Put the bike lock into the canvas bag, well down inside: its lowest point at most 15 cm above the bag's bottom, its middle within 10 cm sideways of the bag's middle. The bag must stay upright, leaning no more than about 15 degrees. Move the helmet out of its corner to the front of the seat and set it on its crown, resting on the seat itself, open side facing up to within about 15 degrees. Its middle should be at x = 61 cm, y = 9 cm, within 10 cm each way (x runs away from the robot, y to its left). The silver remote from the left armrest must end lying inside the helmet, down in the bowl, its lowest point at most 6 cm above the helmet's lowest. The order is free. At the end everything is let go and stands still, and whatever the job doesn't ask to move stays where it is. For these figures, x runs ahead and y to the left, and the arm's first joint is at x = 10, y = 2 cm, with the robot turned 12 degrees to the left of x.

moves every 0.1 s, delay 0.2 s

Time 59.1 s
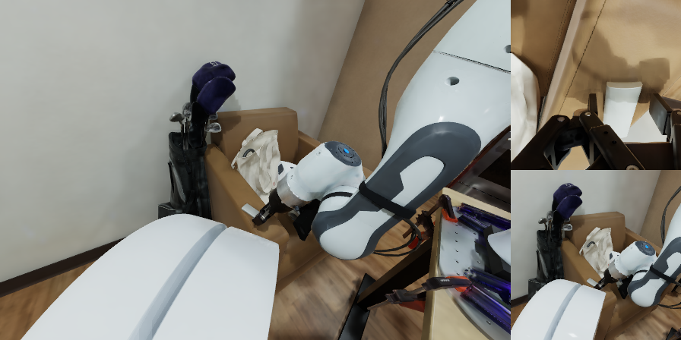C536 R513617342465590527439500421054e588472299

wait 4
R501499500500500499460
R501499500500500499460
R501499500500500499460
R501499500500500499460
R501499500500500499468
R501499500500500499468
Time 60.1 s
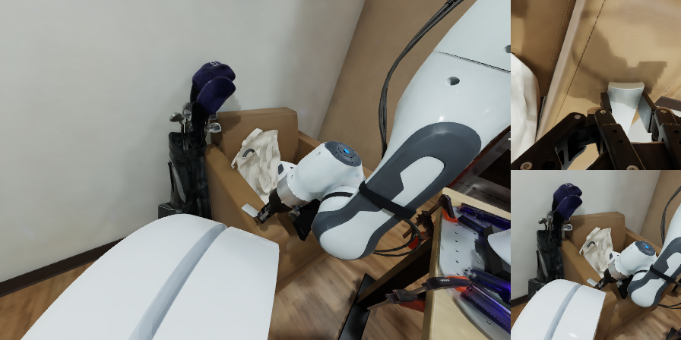C536 R513617342465590527439500421032e588472299

R502499500500500499468
hold
hold
hold
hold
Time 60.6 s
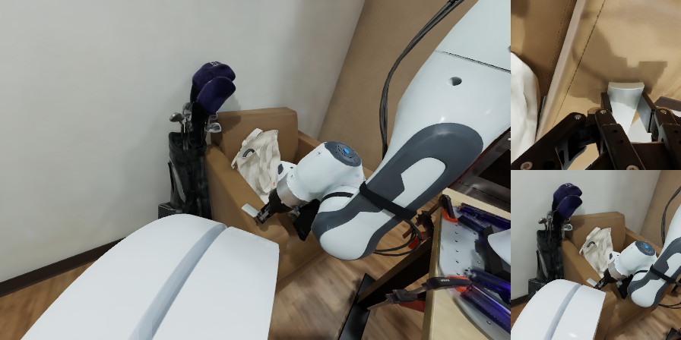C536 R513617342465590527439500421031e588472298

hold
hold
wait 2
R501485501
R502471501
R511462508500495496490
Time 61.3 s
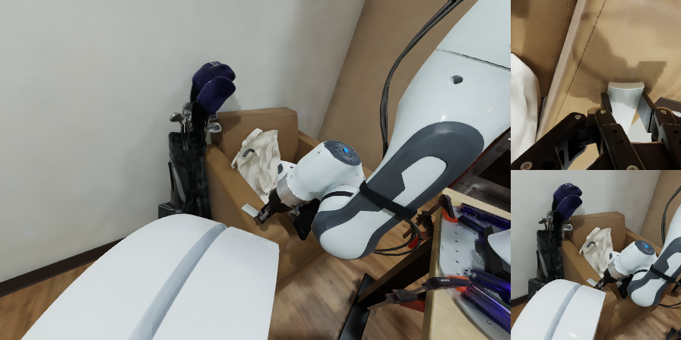C536 R513617342466590527439500421031e588471298

R521458515499490492490
R533466524499484488490
R541474531498480485490
R545482536498478484490
R544486536497477484490
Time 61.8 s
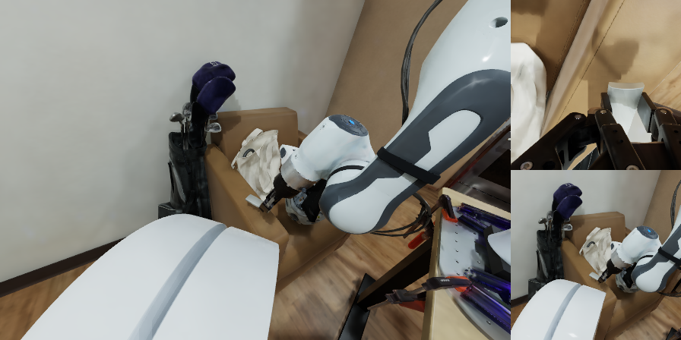C536 R518606346471593524446505416031e593461301

R544490534497476484490
R543493533497475485490
R546498535497475485490
R549504538497476486490
R552511541497477487490
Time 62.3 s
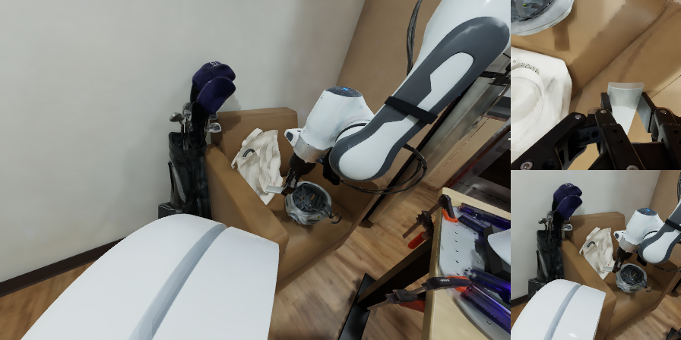C536 R537602361488598516472512405031e602451314

R552516542497479488490
R552521542497480489490
R550526542498481490490
R549530543498482491490
R549534544498482491490
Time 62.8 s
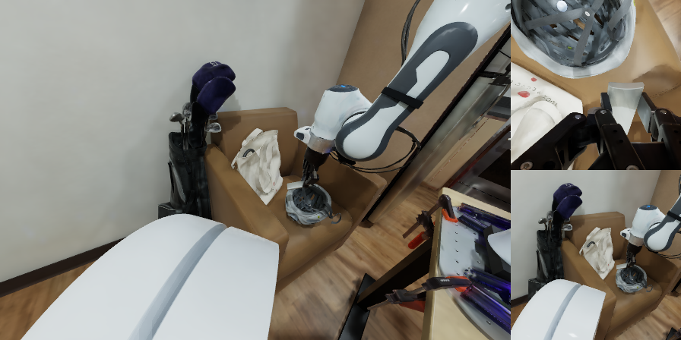C536 R559606377503599511498511401031e607450326

R550536546499483490490
R549536549499483490490
R545536550499483491490
R541535550499483491490
R535533546499485492490
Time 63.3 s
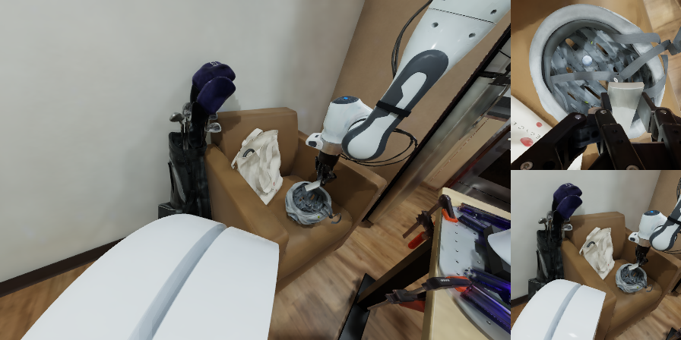C536 R583614391515598510518507402031e610455336

R530531543499486493490
R521528536500488495490
R515525531500489496490
R506519523500492498490
R498515516500494500490
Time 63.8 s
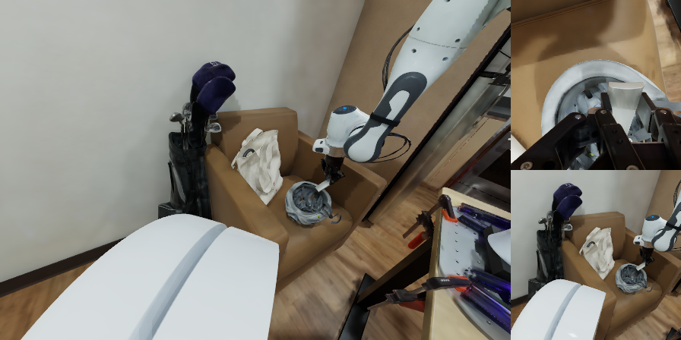C536 R599622404524596511532503405031e610462344

R493512512500496501490
R491510511500496501490
R492510510500496501490
R492510509500497501490
R493510508
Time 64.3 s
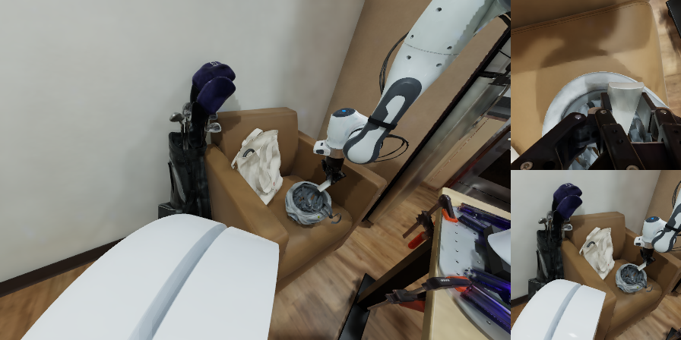C536 R601624407525596512536502407031e610465346

R495508505
R496505503
R498502501
hold
R499498499
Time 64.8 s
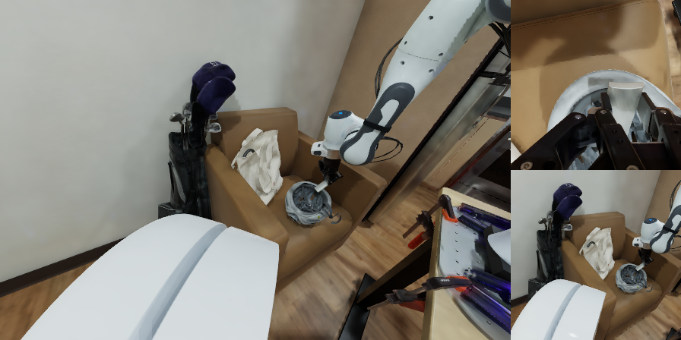C536 R600627409525596513538502407031e609468347

R500498498
R500498498
R500498498
R501498498
R501498498
R501498498
R501498498
R500510498502500497490
R498522498503500494490
R496534497504500491490
R493543499505500490490
R490544500505500491490
R487542502505501493490
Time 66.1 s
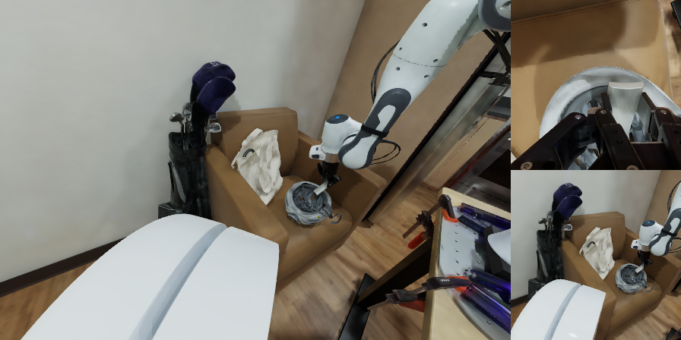C536 R599631407527595513538502408031e607471346

R487536503504501494490
R487530503503501495490
R489524504503501496490
R490521503503502497490
R491518502502502498490
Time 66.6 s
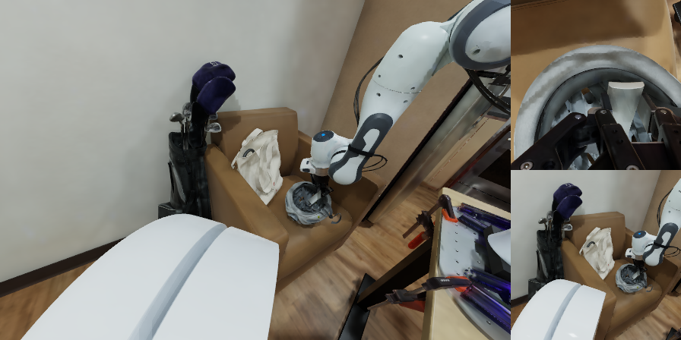C536 R594643404533593515540501408031e600483344

R493516501502502498490
R494514501502502498490
R494513500501503498490
R493513499501503498490
R493514498501503498490
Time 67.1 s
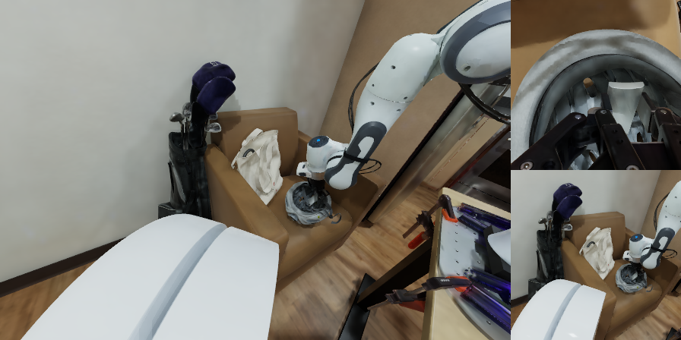C536 R592647404533593517540502408031e598488343

R494512499501502498490
R496511499501502498490
R497509500501503499490
R498507501501503499490
R498506501501503499490
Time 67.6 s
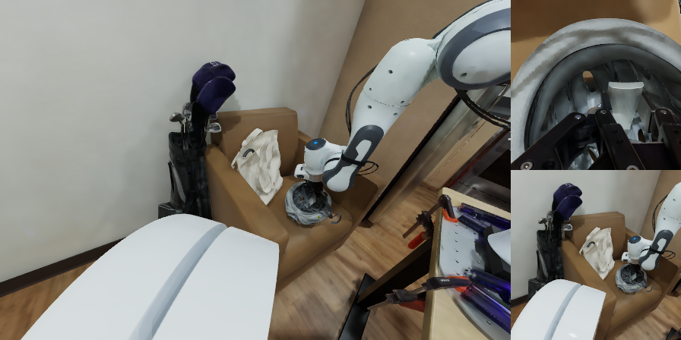C536 R590649403533593517540502409031e598490342

R498506501501503499490
R499506501
R499505500
R500503501
hold
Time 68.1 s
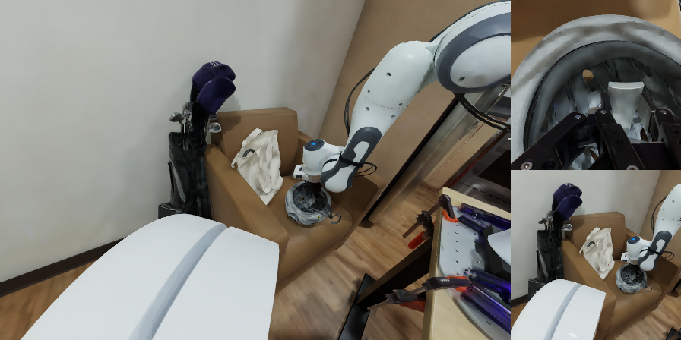C536 R590651403534593516538502408031e597492342

R501498502
R502497502
R501498501
R501498500
hold
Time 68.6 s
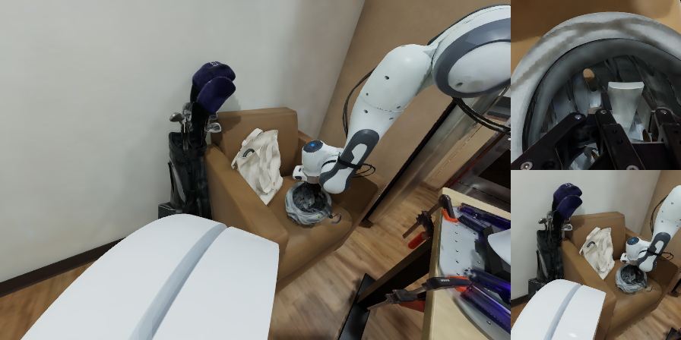C536 R590651403535592517538503407031e597493342

R500499499
R500499499
R500499499
R500499499500500500514
R500499499500500500511
R501499499500500500511
R501499499500500500505
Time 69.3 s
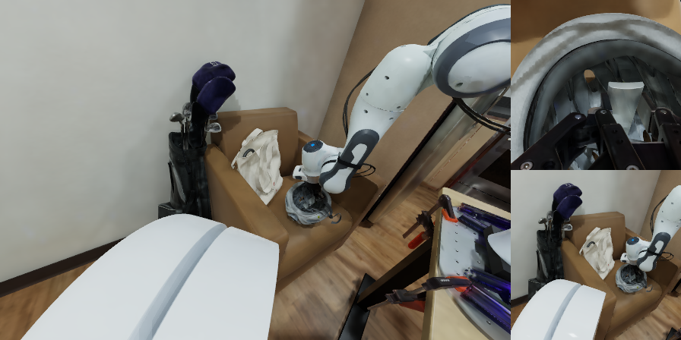C536 R590651403535592517538503408034e597493342

hold
hold
hold
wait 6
R505486503
R510474507
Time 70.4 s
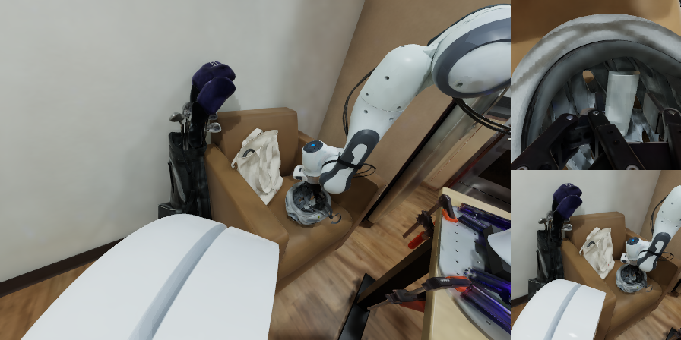C536 R590651403535592517538503408042e597492342

R512459508
R512449508499499502500
R501439499496498506500
R490433490494497509500
R480429483492497513500
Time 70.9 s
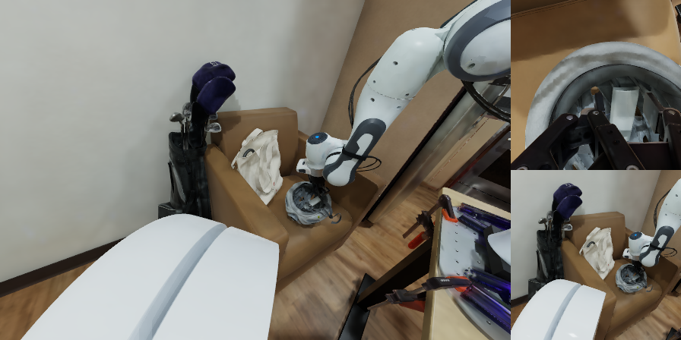C536 R593642406535592517536504407043e599484341

R473427477491497515500
R472429476491498516500
R473432477491498516500
R477440479492498514500
R480446482492498512500
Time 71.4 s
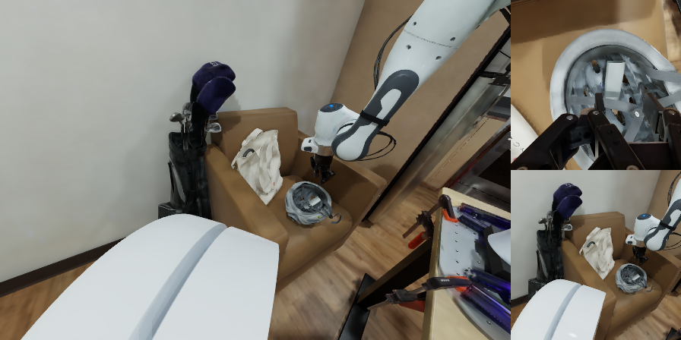C536 R585618402522597512537503407043e608462340

R485457486494498509500
R488465489495498507500
R493478493496498505500
R496487497497498503500
R498494500498498502500
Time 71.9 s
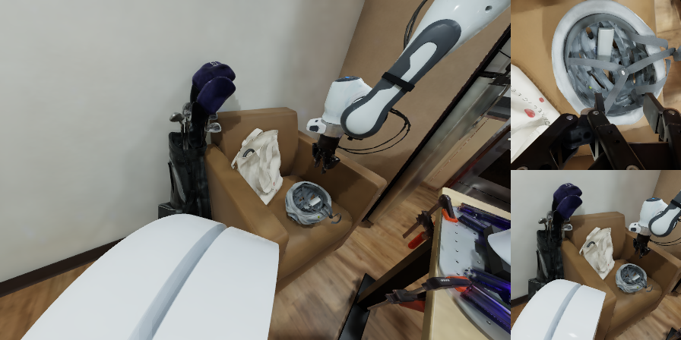C536 R578601396510599506536502407043e619447338

R499497502498498502500
R498498502498498502500
R498497503499498502500
R498497504
R498497504
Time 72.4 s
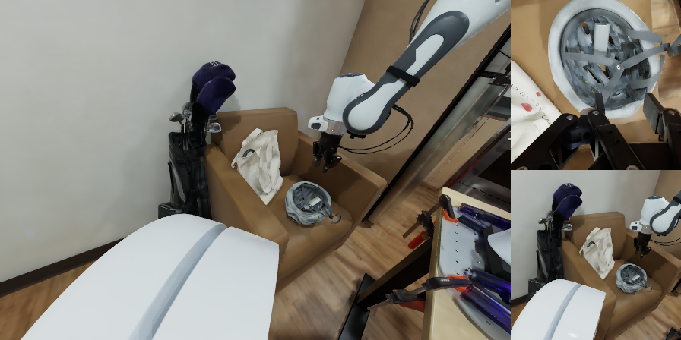C536 R577599395508600504537501407043e621445338

R497498502
R497499501
R498501500
hold
hold
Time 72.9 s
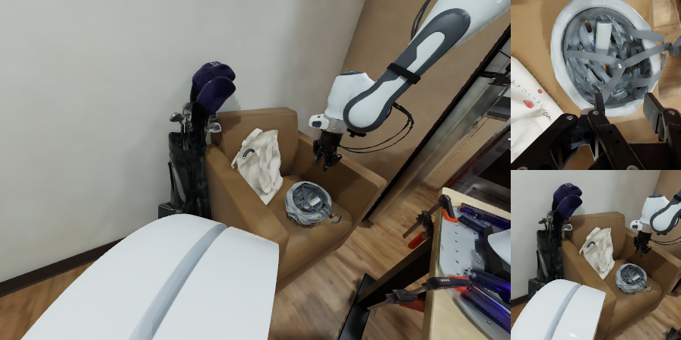C536 R577598396507600504538501408043e622445339

hold
hold
hold
hold
hold
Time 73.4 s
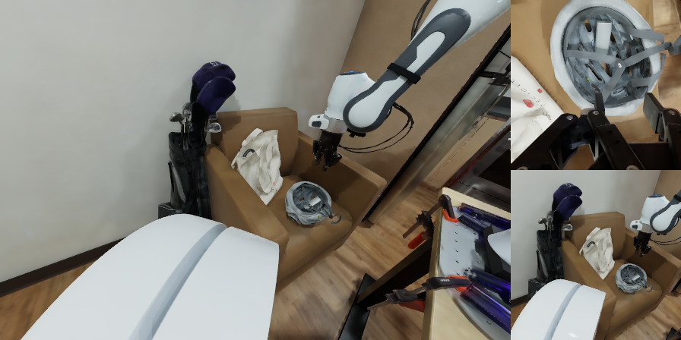C536 R577598395507600504538501408043e622445339

hold
hold
hold
hold
hold
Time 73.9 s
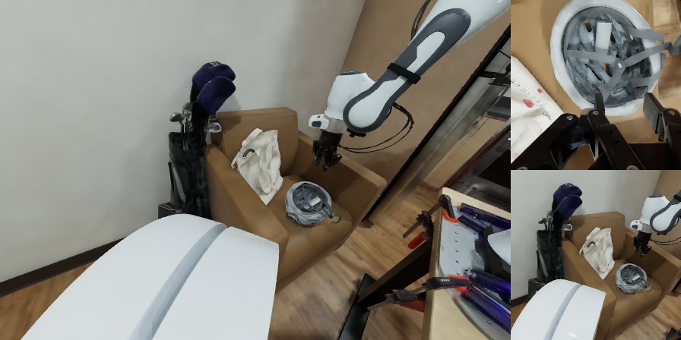C536 R577598395507600504538501408043e622445339

hold
hold
hold
hold
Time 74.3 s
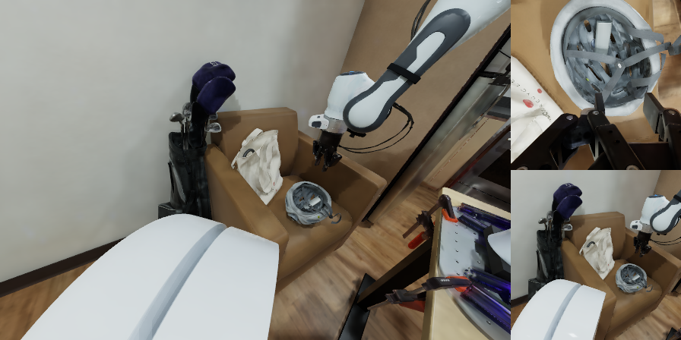C536 R577598395507600504538501408043e622445339

R499500502
done
